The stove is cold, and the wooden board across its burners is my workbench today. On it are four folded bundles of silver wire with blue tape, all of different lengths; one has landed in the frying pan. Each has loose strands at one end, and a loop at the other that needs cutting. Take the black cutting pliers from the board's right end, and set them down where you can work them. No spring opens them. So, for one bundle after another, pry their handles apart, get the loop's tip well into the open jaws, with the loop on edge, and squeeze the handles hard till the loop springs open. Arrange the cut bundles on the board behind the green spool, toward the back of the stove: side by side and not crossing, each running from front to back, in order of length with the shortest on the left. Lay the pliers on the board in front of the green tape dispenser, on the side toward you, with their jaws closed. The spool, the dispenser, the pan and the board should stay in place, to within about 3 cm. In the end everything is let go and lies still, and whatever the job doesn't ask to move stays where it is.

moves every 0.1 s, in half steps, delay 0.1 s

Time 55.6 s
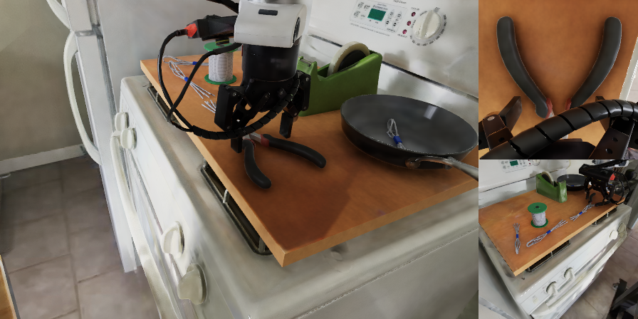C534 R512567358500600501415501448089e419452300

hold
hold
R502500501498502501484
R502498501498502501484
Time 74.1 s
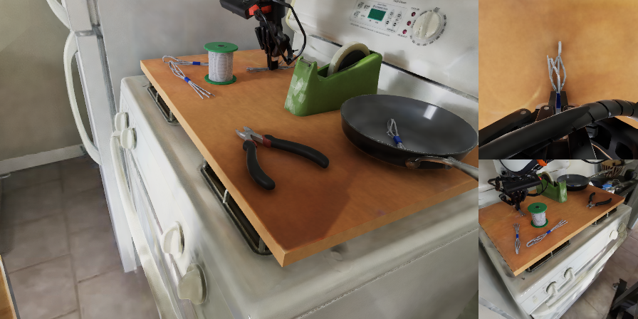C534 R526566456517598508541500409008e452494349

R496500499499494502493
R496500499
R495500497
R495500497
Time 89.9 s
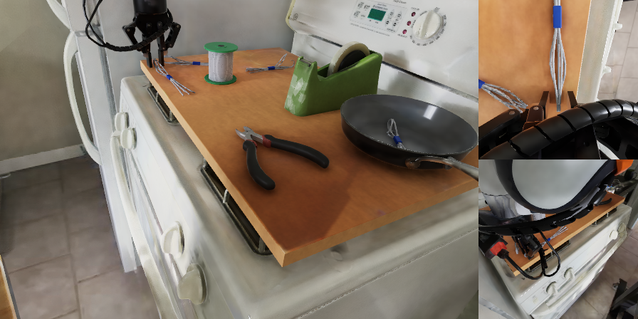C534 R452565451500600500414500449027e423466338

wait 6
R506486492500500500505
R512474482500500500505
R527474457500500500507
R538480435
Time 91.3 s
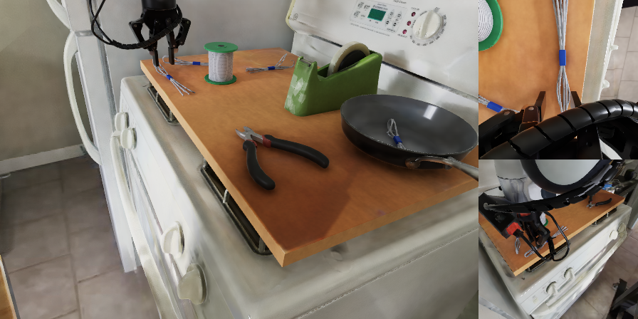C534 R460562440501600498413500451035e423462332

R513504459504494501500
R511504466505494503500
R511502472505494503500
R508502477505496503500
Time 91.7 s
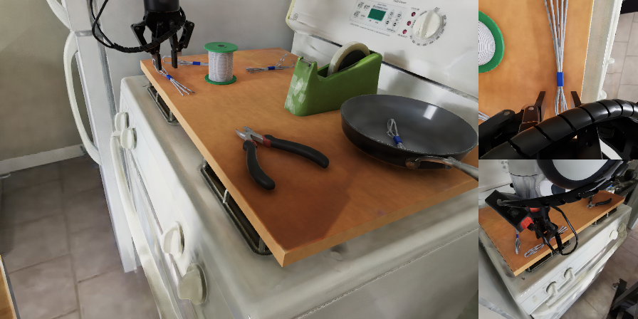C534 R462562435501600497413500451035e422460329

R504502486505496503500
R503506489507496502500
R503510489507494502500
R504512486507494502500
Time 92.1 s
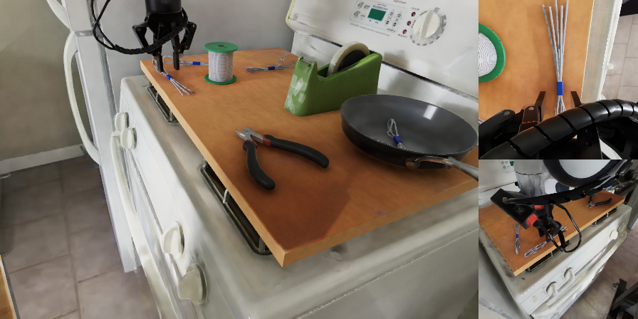C534 R463562433501600497413500451035e422460327

R503510489505496503500
R502506493505496503500
R499504498505496503500
R498502501505496503500
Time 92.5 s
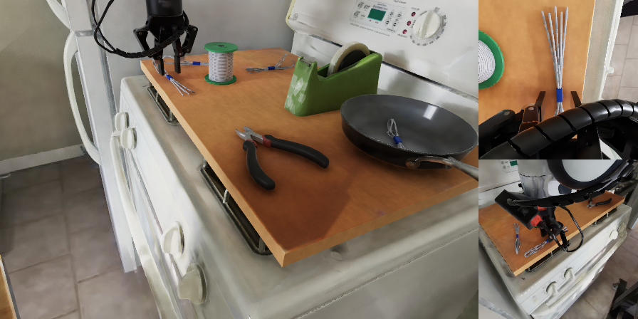C534 R464563431501600497413500451035e422459326

R499502502505494505500
R498512501505494505500
R496522499505494505500
R496522499505496503500
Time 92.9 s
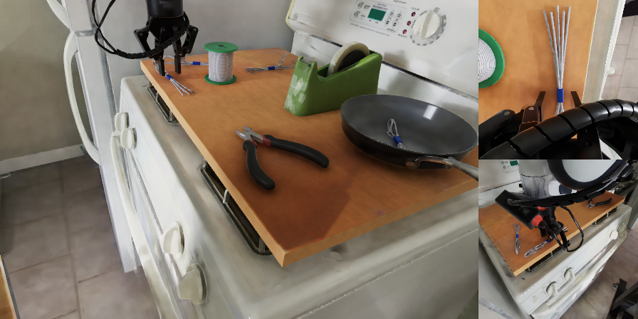C534 R464564431501600498414500449035e422459326

R494518500
R494510502
R494504502
R497500503503500503491
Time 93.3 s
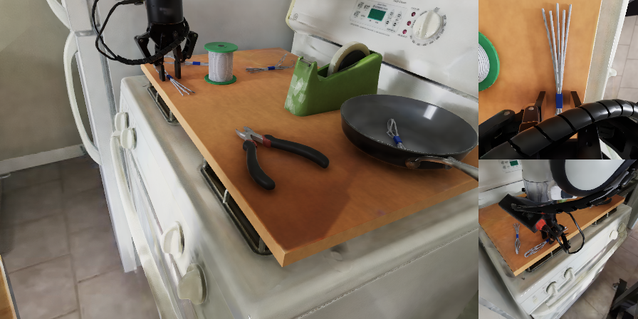C534 R464566431501600499414500449035e422459326

R497500503503500503491
R496500501501500502468
R498502501501500502475
R498502501500500500478
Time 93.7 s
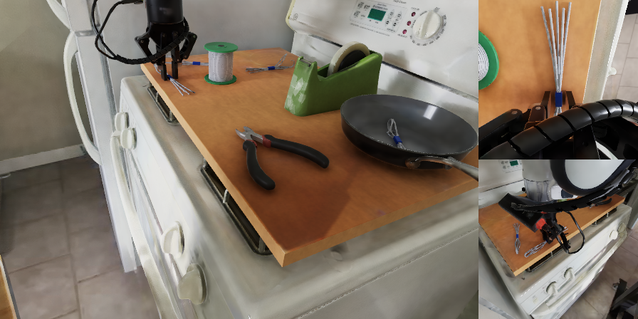C534 R464566431500600500414500449012e422459326

R498502501500500500488
R500502500500500500492
R500502500500500500492
R500502500500500500492
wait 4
R500488500500496500492
R498476501500492500492
R498470494500476500492
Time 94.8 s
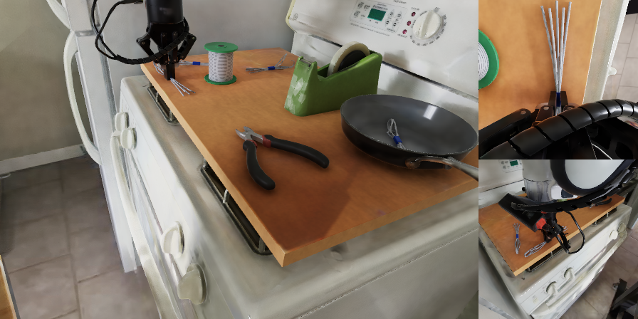C534 R464566431500600500415500448008e422459326

R497462488498462501492
R496462478498452501492
R495464468496448501493
R495470460496444501492
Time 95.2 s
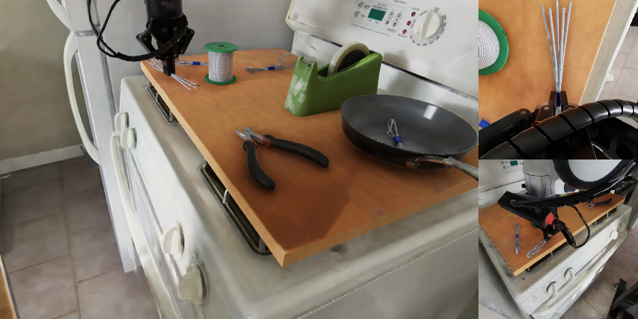C534 R464563430501600501428501431009e421458324

R494472456496444501492
R491476455496442501492
R491478453496442501492
R491480455496442501492
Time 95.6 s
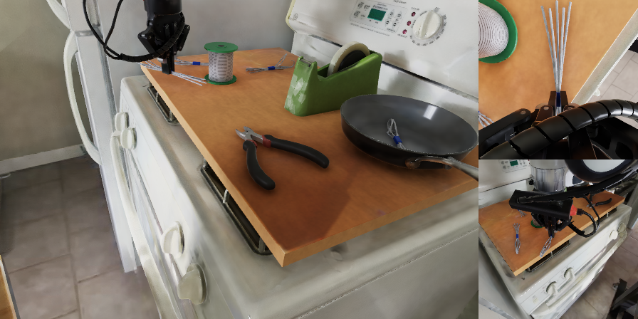C534 R464561426500600501451501413009e420456320

R493482454496442501492
R496482455496442501492
R496482457498442501492
R499484459498442501492
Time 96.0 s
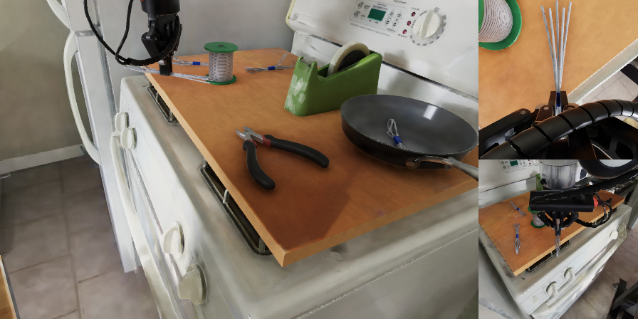C534 R464560421500600501474501403009e418455316

R499484459498442499492
R502486462498442499492
R504486463498442499492
R507486465498442499492
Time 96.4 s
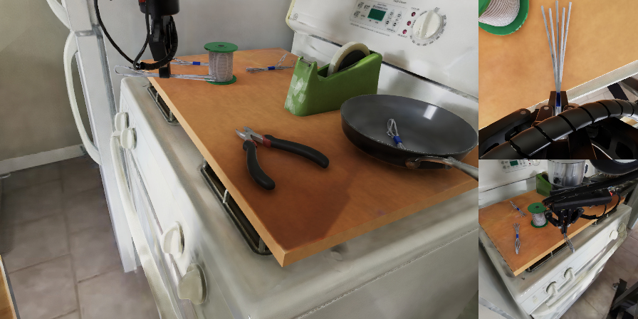C534 R465559416500600500504500400009e417454313

R509486466499442498492
R512488468500442500492
R512488468500442500492
R515488471499442498492
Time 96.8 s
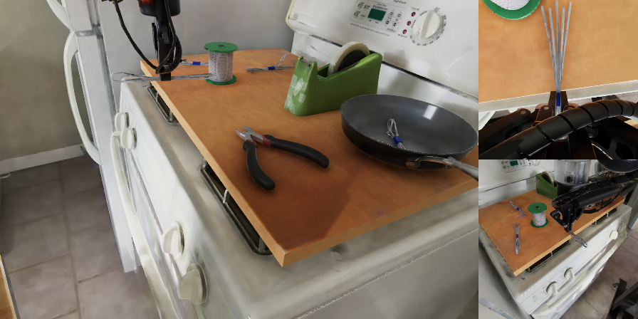C534 R466559411499600500536500407009e416453310

R517488472499442498492
R520488474499442498492
R521488473499442498492
R524488474499442498492
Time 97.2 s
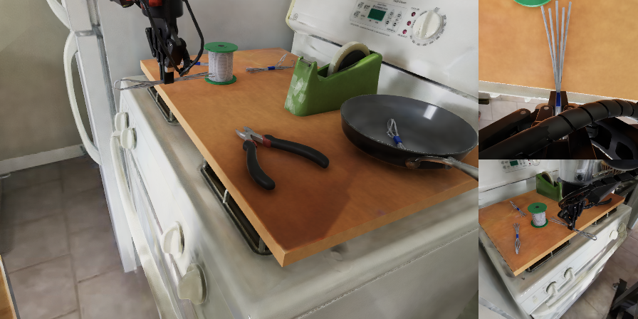C534 R468559407499600500562500421009e415452308

R524488476499442498492
R526488476501442498492
R527488478501442498492
R529488479501442498492
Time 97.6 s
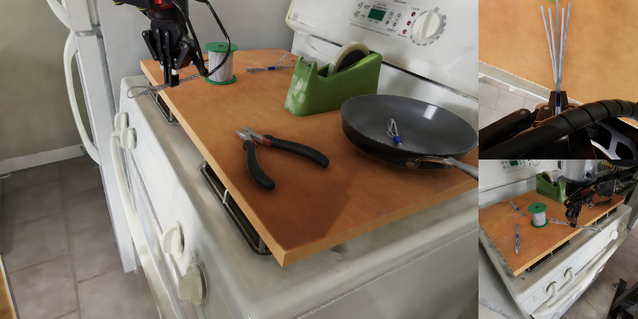C534 R471559403499600500582501443009e415452306

R530488481501442498492
R532488482501442498492
R533488484501442498492
R534488486501446498492
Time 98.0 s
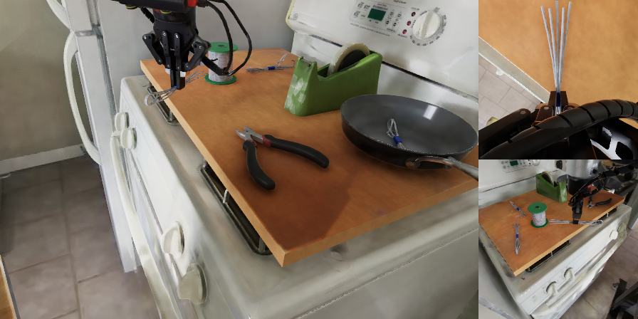C534 R475559400499600500595501469009e415452305

R532488489501452496492
R529490492501458496492
R527490494499462496492
R526490495499464496492
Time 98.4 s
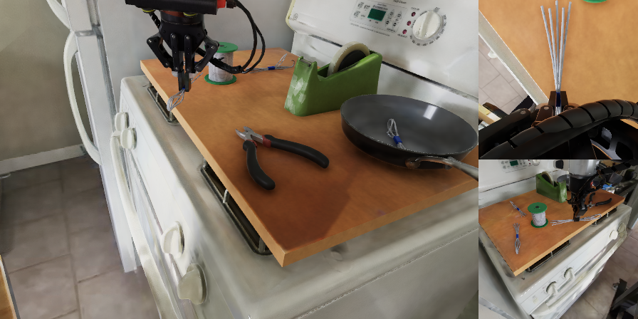C534 R478559398498600500600502491009e415452305

R527490494499466496492
R528492496499472496492
R524492497499480496492
R519492501499488496492
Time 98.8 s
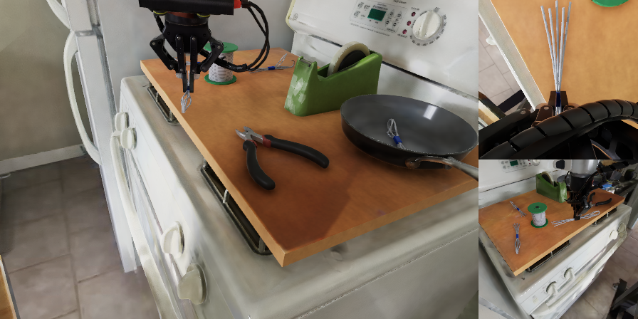C534 R480559397498600500600502505009e416452305

R516492504499494496492
R514492504
R514492504
R514492504
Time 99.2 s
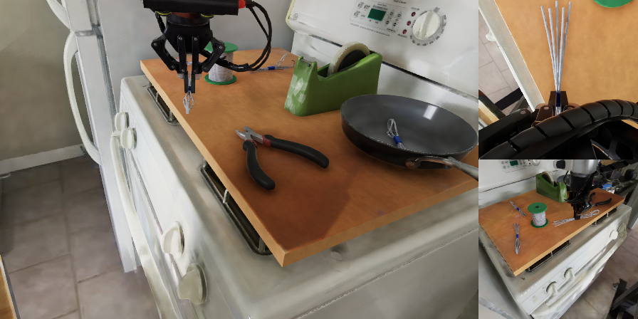C534 R480559397498600501600502508009e416452305

R514492504
R511494503
R509496502
hold
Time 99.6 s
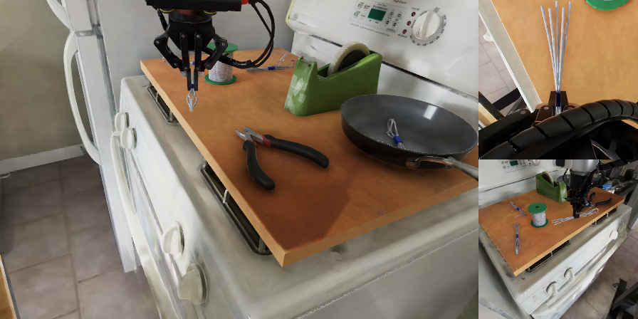C534 R482558397500600501600500508009e416452305

hold
hold
R498504501
hold
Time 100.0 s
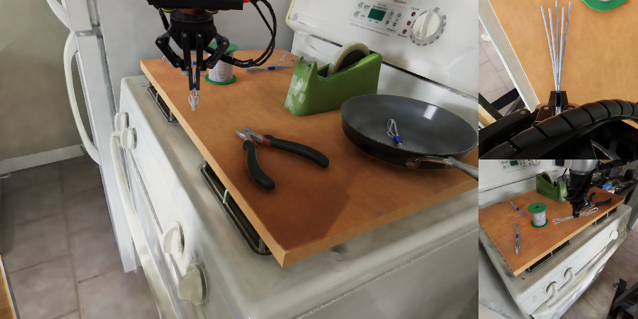C534 R482558398500600501600500508009e416452305

hold
hold
R498498499
R498498499
hold
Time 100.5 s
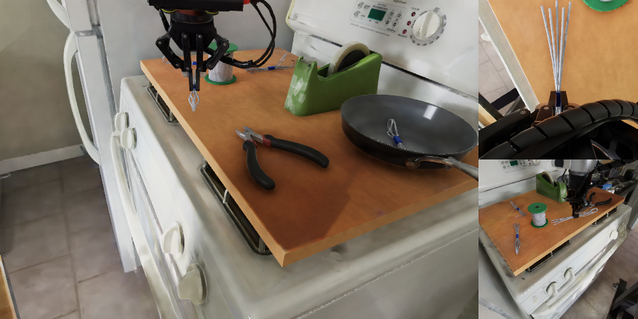C534 R482558398500600500600500509009e416452306

hold
hold
R509500495500484500492
R519502493500468500492
R528506490500452500492
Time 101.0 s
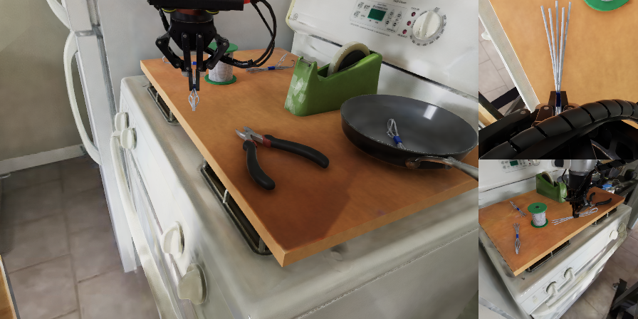C534 R482558397500600500599500513009e417452306

R534510488500444500492
R535514490500442500492
R534518495501444502492
R525516499502460501492
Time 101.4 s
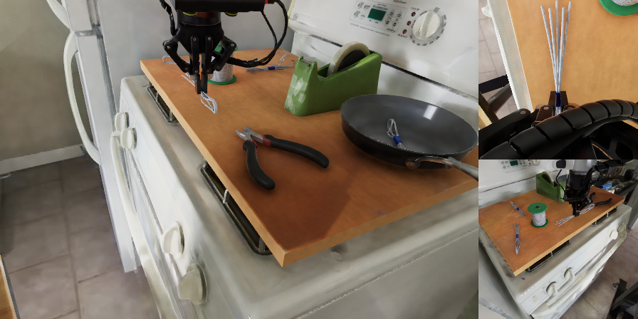C534 R486559395500600499592501538009e418452306

R520518503502468499492
R514518504504474499492
R510518506504478499492
R510518507506484498492
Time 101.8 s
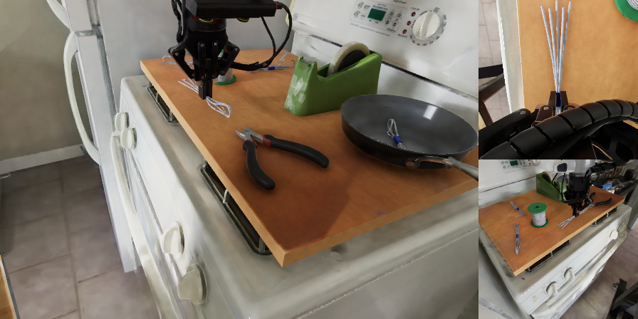C534 R487562395499600498587502549009e419453308

R510522506506490498492
R510522506506492498492
R509518504506494498492
R509514504506494498492
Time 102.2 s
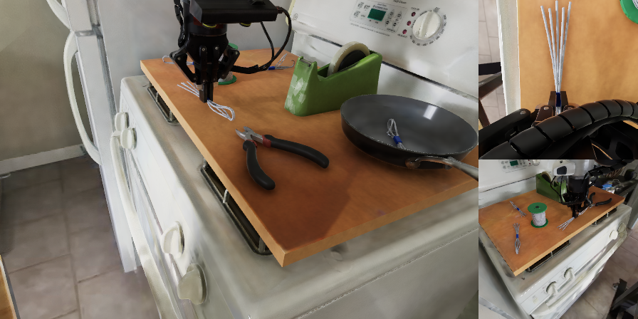C534 R488564395499600498586502552009e420453309

R509510502506496498492
R507508502506496498492
R507506502506496498492
R507506502506496498492
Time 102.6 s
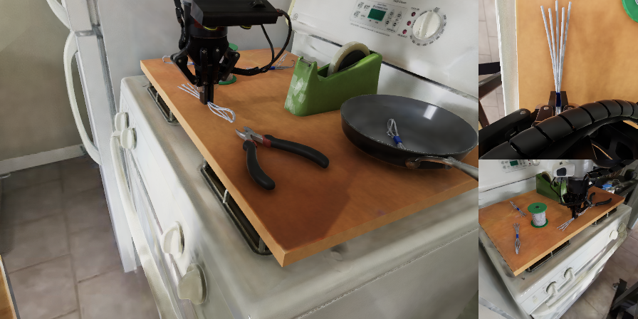C534 R488564395499600498585502552009e420453309

R504506501504496499492
R500506500
R494504502
R493502504
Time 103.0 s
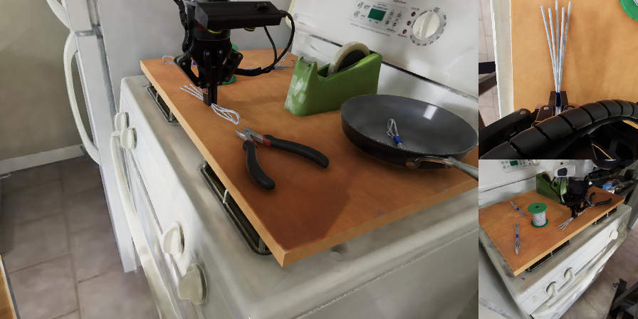C534 R489565395500600499585500553009e420453309

R493500504
R495498504
hold
hold
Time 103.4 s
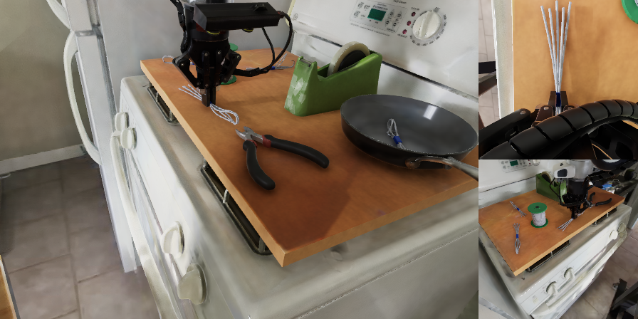C534 R489565396500600499584500554009e420453309

hold
R501498498
R502498493
R506498490
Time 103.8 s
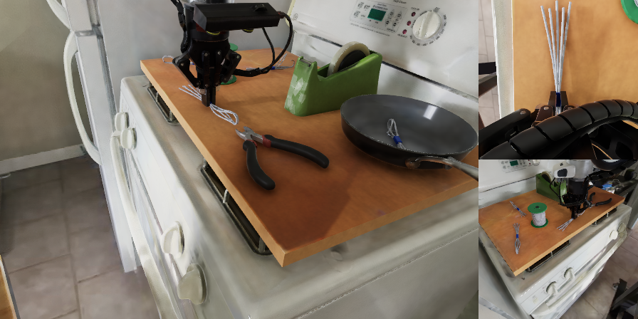C534 R489565396500600500585500553009e420453309

R506498486
R508498483
R509500481
R505498482
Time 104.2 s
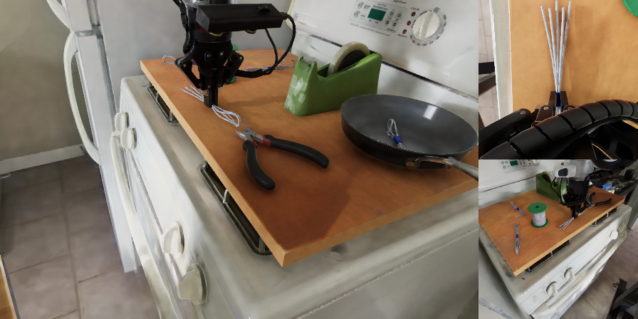C534 R490565394500600499585501553009e420453309

R507500481
R507500479
R505500482
R502498485
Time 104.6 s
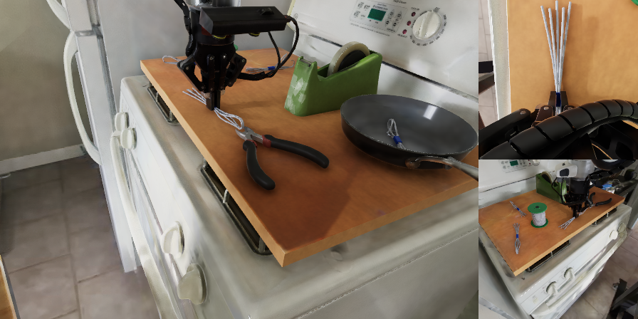C534 R491566393500600499585501553009e420453309

R501496489
R499496490
R499496490
R499496490
R500496492
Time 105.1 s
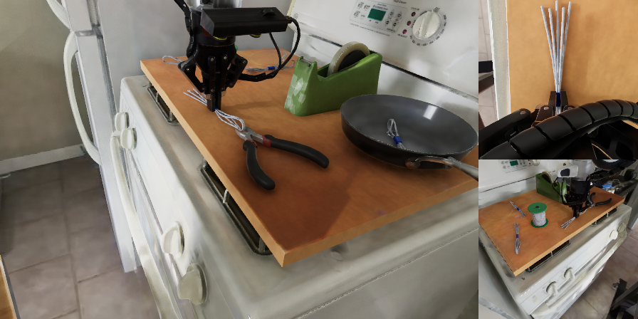C534 R491566392499600499585501553009e420453308

R499496496
hold
hold
hold
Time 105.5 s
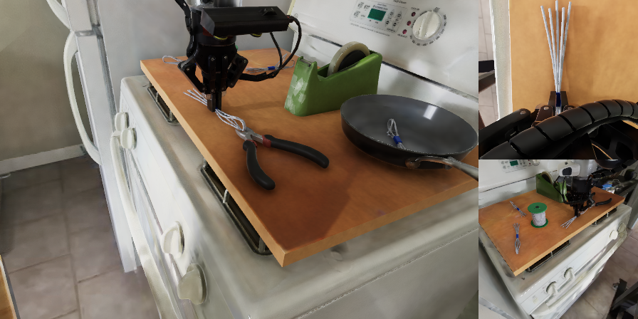C534 R492565391500600500585500553009e420453307

hold
hold
hold
hold
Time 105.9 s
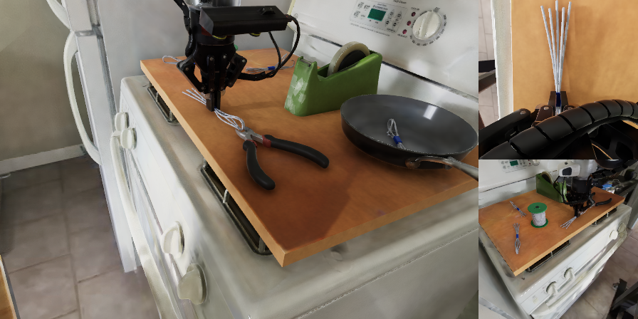C534 R491565391500600500584500554009e420453307

R502502499500500500522
R500502500500500500522
R500502500500500500521
R500502500500500500512
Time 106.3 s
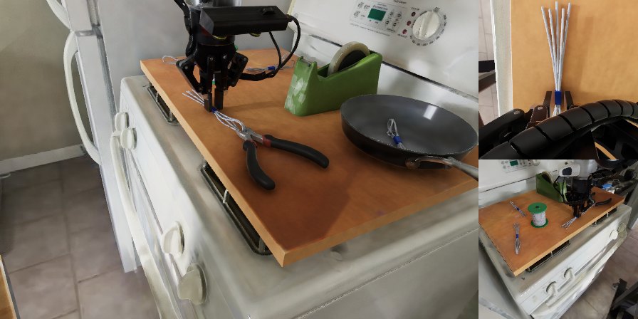C534 R491565391500600500584500554028e420453307

hold
hold
hold
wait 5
R512498482500500500540
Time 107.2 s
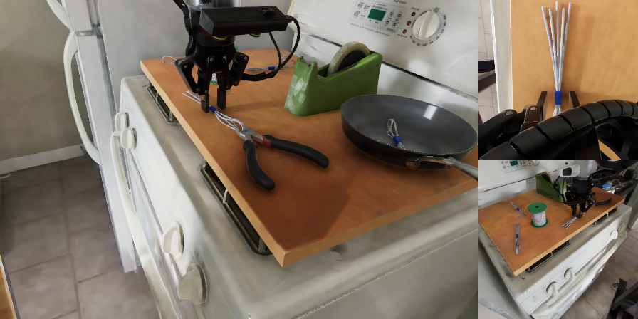C534 R491565391500600500584500554031e420453307

R523498464500500500540
R539500441500500500540
R548500422500500500540
R552498412502500499536
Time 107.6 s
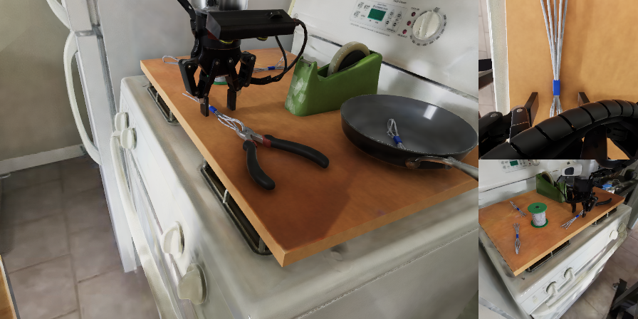C534 R495566387499600500585501553058e420453306

R537496431502498499527
R535496432501498498517
R534496430499498498507
R537498427
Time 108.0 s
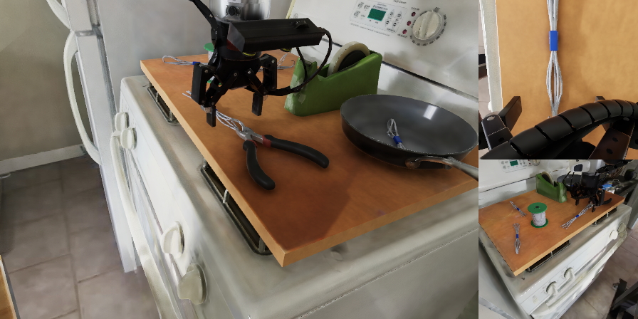C534 R502567375499600500585500553089e420452303

R537498431
R534498438
R526498447
R522496454
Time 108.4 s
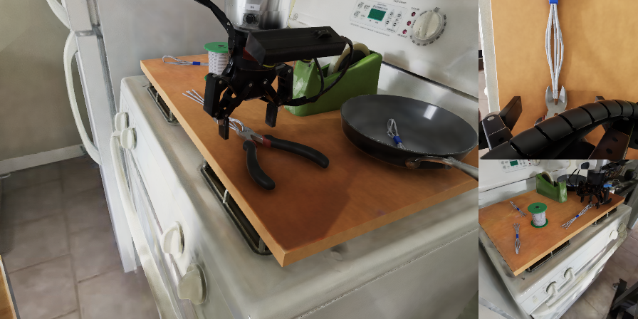C534 R508567366499600500585501552089e420452302

R518496462
R515496466
R514496469
R511494474
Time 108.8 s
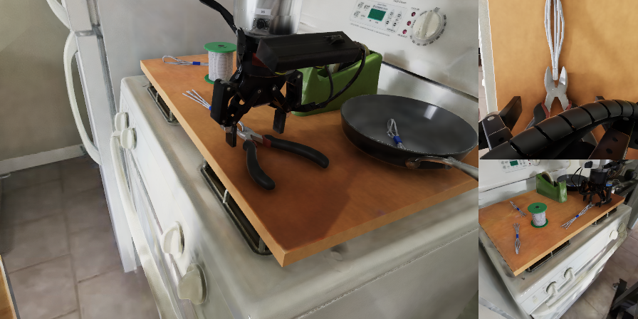C534 R510568362499600501585501553089e421452301

R511494474
R511494474
R513494473
R510496476
